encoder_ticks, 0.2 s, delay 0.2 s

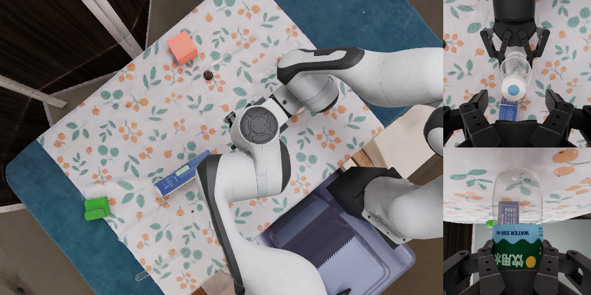R joints -32 31 36 -136 75 124 -22, 441 -14 93, -2 94 -34, -100 -2 0, 47. L joints -24 -3 -6 -131 1 127 13, 438 -2 239, 0 2 -100, -100 -1 0, 73. Camera 431 82 1247, 3 -2 -100, -63 -77 0
1683,2398,2455,502,2901,3462,1800,47,1772,2014,1982,563,2062,3491,2197,73

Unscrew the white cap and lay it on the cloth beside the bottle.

1688,2406,2451,506,2895,3468,1797,7,1769,2025,1983,564,2045,3510,2200,73
